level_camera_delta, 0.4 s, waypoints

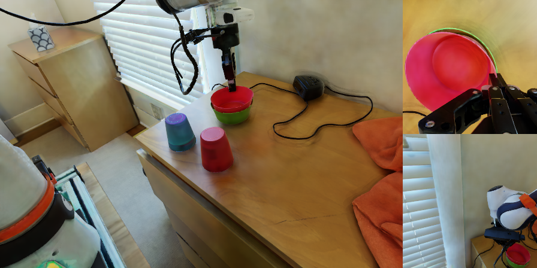R 28 372 690, 1 97 -25, 13 25 96, 3. Camera 434, -10 61 79, 99 17 0

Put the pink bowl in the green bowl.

R500492502500501500524
